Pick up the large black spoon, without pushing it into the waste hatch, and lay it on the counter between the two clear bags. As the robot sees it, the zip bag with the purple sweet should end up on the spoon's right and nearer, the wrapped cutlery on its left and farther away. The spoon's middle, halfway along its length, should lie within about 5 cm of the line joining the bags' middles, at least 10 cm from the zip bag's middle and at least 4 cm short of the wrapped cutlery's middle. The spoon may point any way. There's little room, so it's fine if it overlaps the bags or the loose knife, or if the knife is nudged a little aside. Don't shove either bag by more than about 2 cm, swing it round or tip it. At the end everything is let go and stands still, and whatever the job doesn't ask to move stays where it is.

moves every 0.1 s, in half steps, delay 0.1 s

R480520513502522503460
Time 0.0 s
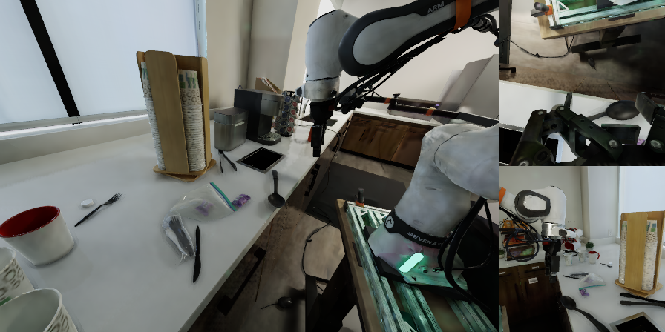C528 R561552379525597501457512411088e643448323

R461538528506544508460
R442560543508566512464
R433572552506578513473
R428578558506584513483
R425578560506586513492
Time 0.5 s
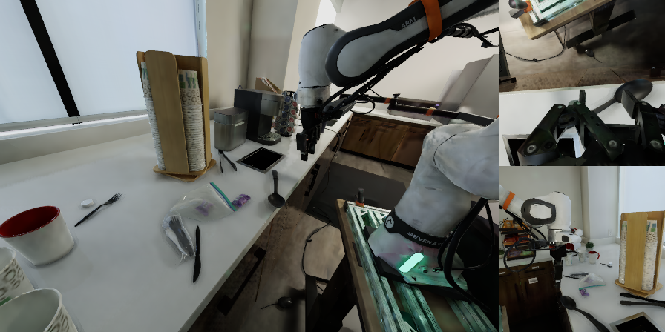C528 R552561385517599499428511432048e634446327

R425578560506588513500
R425582557507588514500
R432588550507588514500
R439596546507588514500
R455594533506582513500
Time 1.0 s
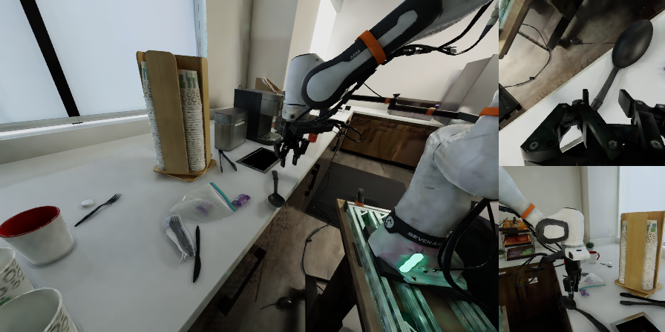C528 R540576394505600498402505479048e618445336

R468592524505574511500
R482564512503552508500
R492538506501530504500
R497514502501516502500
R497500502501510502500
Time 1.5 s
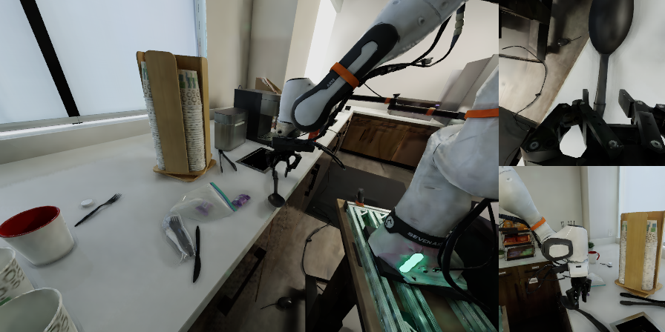C528 R536588397501600500400501509048e607446343

R498496501501506502500
R498496501
R498496501
hold
hold
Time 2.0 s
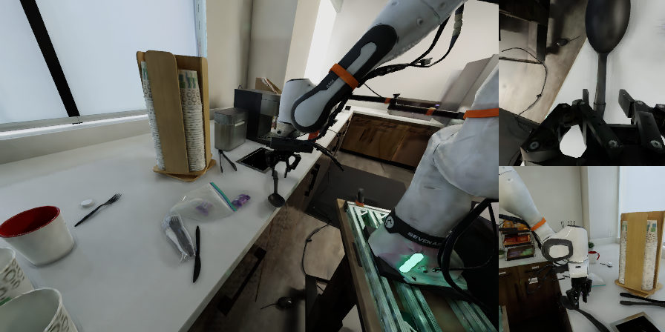C528 R536588397500600500401500511048e607446343

hold
hold
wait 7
R499528496
R498556494500502500500
R498572494
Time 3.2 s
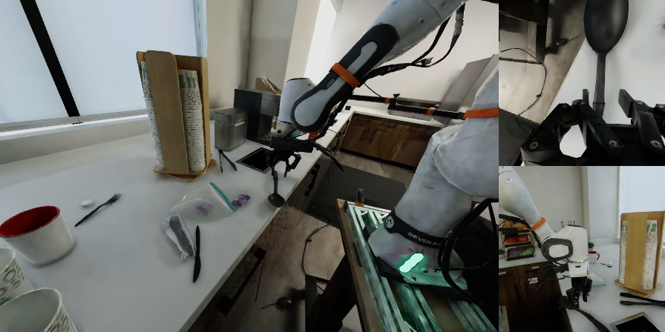C528 R536589397500600500401500512048e606446344

R498580497
R496570498
R494556502
R494538502
R492526503
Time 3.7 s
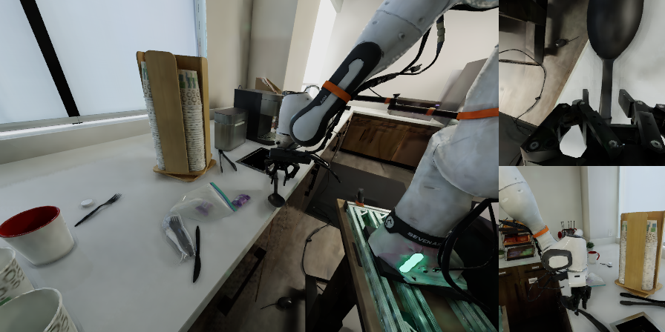C528 R537599396500600500401500512048e600448348

R492518503
R491514504
R492514503500500500460
R492514503499500498460
R492512503499500498460
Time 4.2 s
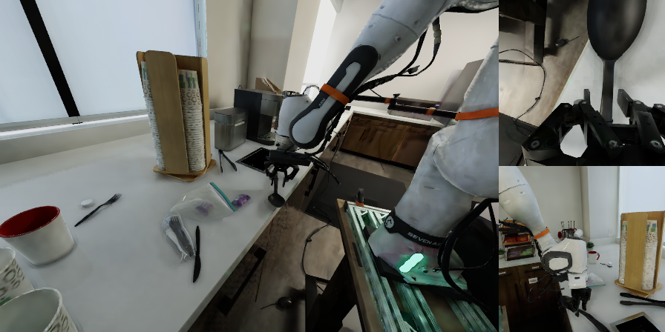C528 R536600396500600500401500512035e599449349

R492510503499500498465
R494506502500500500475
R496504501500500500480
R497504499500500500480
R497504499500500500480
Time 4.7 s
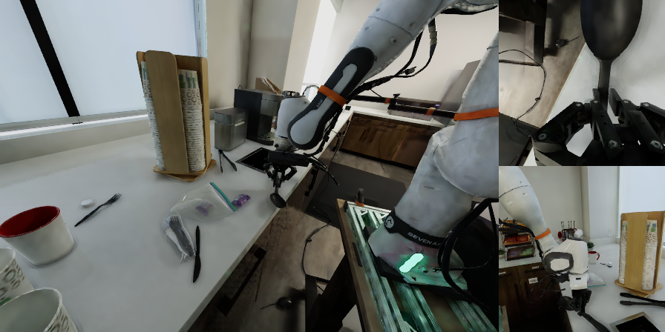C528 R535600396500600500401500512020e598449349

R497504499
R497504499
R497504499
R497504499
R497504499
R499504498
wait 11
R496480498
R495456496
R484416487500494500490
R480378477499488498490
R455370451499470498490
R434376426499454498490
R415408405499440498490
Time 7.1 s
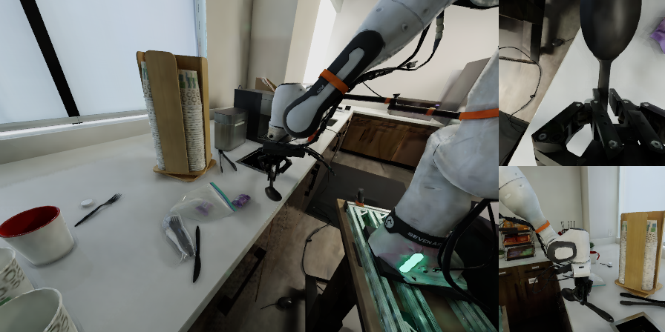C528 R525587392499600501400499502020e601447345

R405442397498436497490
R402466400499434496490
R396478406498434494490
R393486412498432494490
R390490417500432493490
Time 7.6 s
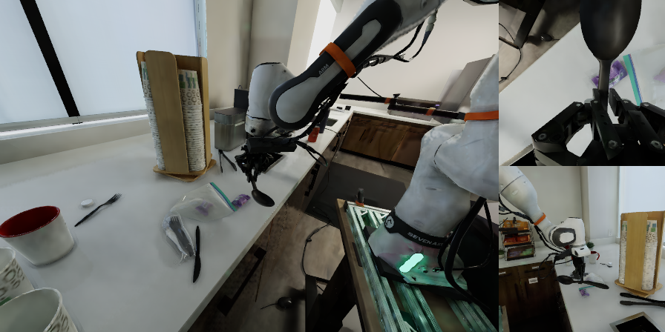C528 R503581370497600500407497463020e597448341

R387492421500432493490
R384492424502432492490
R382494427504430492490
R381494430504430492490
R388510437504442492490
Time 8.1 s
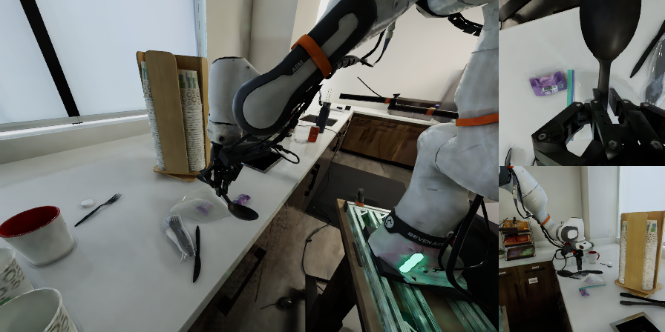C528 R479582350497600498430496429020e582455342

R394526446507456493490
R422542470507472493490
R447554490507482493490
R473534511507490493490
R488510525507494496490
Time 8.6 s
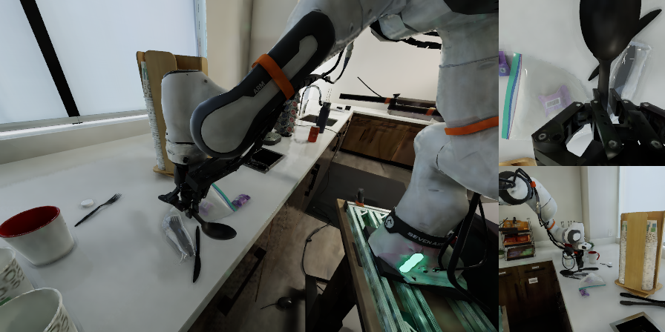C528 R464592338499600497443497418020e568464342

R497488531508496497490
R502474532509496499490
R507470532509496499490
R508472531508496497490
R513474527508496497490
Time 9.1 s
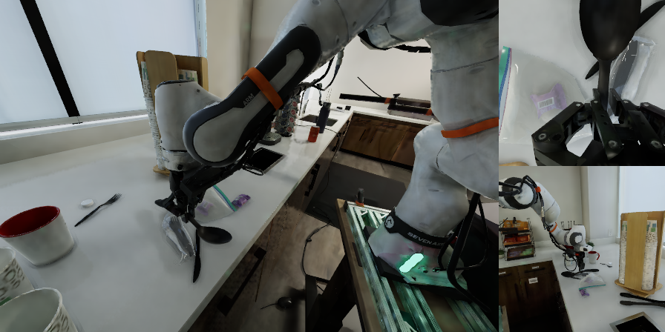C528 R462593339499600498444497417020e565466343

R515478519505498497490
R515484512
R512492504
R509500499
R508504497
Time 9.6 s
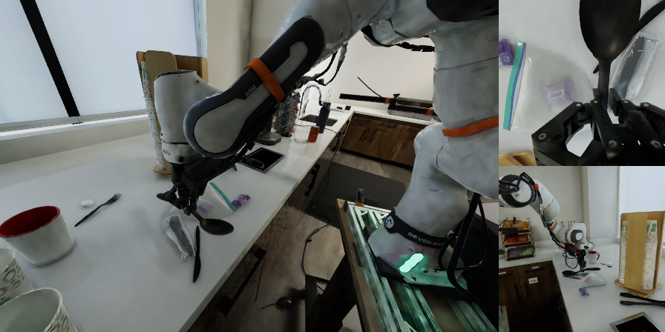C528 R463590342500600500444500417020e566465343

R506506498
R503504498
hold
hold
R494498499
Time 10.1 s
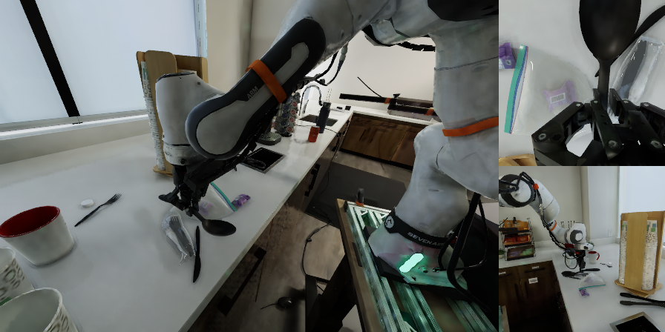C528 R464591342501600500444501417020e567465343

R494498499
R496500498
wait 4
R492522498
R488542496
R488554496
R489562498
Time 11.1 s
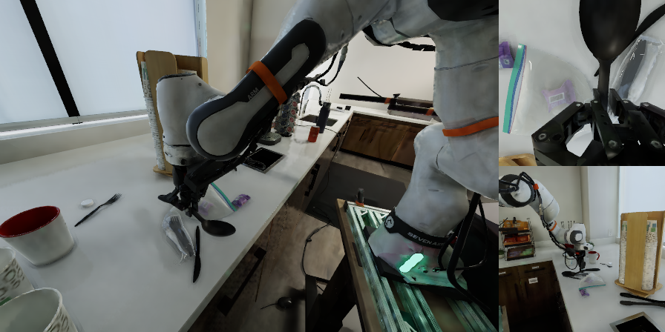C528 R464592341500600500445500417020e566465343

R488554501
R489544502
R488530503
R487522502
R487516502
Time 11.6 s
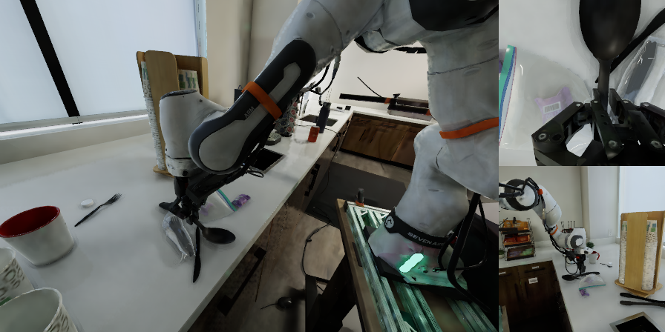C528 R464599341500600499445499416020e563468344

R487514502
R488512503
R488512503
R488512503
R488510501
R490506499
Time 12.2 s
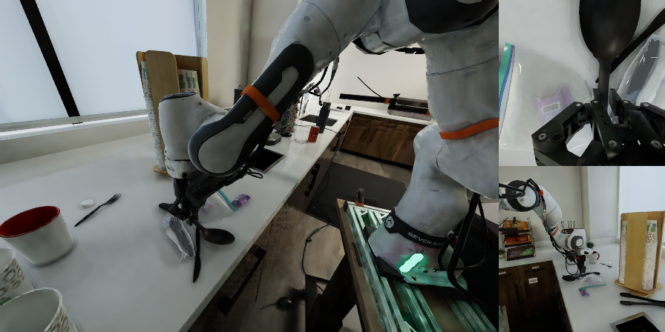C528 R463600341500600500445500416020e562469344

R494504499
hold
hold
hold
R503502501
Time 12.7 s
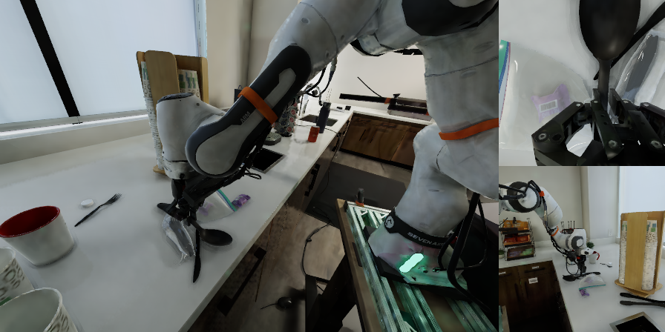C528 R462600341500600500445500417020e562470344

R503502501
R503502501
R503502501
R503502501
hold
R503502501
R503502501500500500515
R503502501500500500515
R503500501500500500515
R502496499500500500508
R497472499
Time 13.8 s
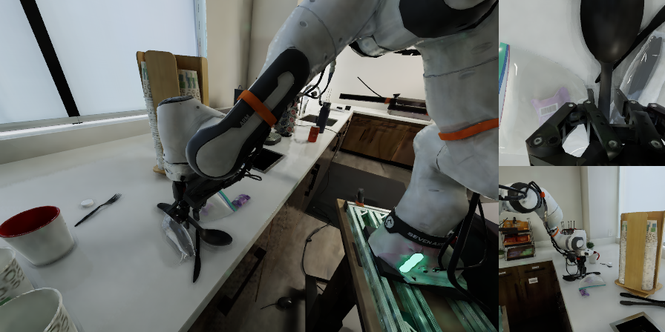C528 R463602341501600500444500417035e562470344

R496452501
R501416497
R511384495
R526356488499498498540
R537338480498498497540
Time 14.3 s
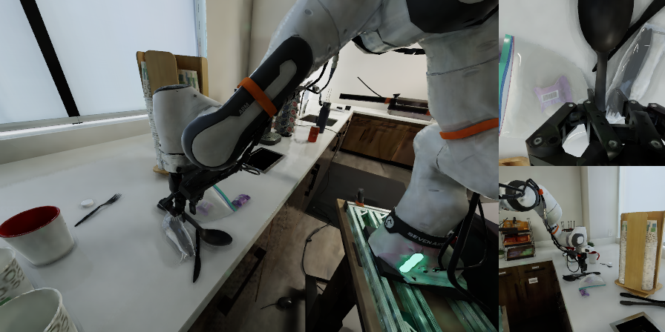C528 R460591342499600501444501417038e565467343

R545352474496498498540
R552372473495498496540
R549418477495498496532
R544456483495498496523
R537484487495498496514
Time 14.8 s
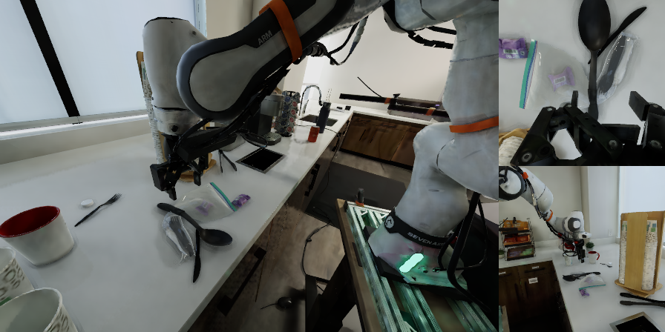C528 R463571340498600503444501417083e574459340

R533494488494498494505
R530494487492498496500
R526490488493498497500
R522488490494496499500
R518486495
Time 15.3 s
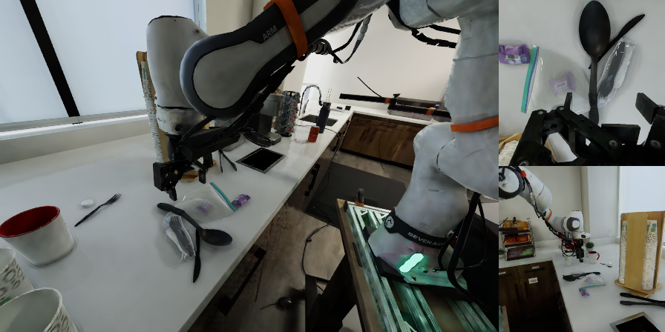C528 R465571339500600501444500417088e575458340

R512490497
R506494498
hold
R497504499
R496504501
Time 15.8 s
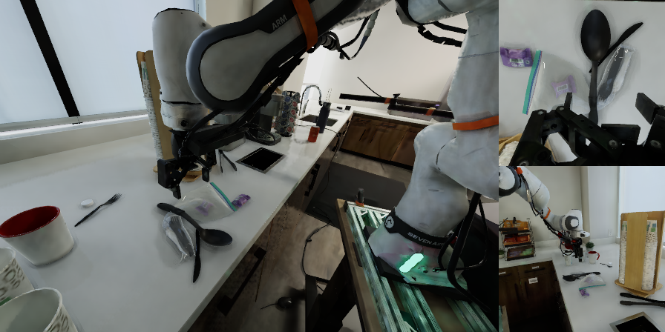C528 R467569338500600500445500416088e578456340

R496504501
R494504502
R494502502
R494502502
R494502499
R494502499
R494502499
R494502499
R494502499
R494502499
R494502499
R494502499
R494500499
R494500499
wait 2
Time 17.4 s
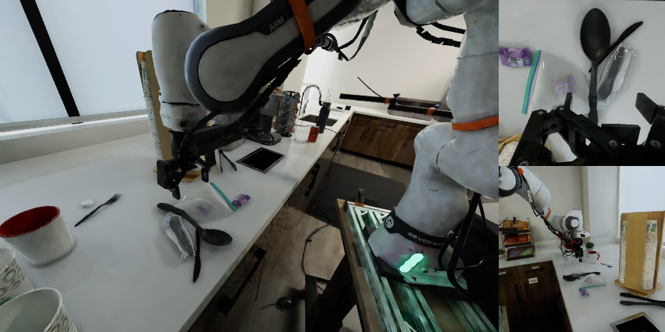C528 R467570339500600500445500416088e577457340

done
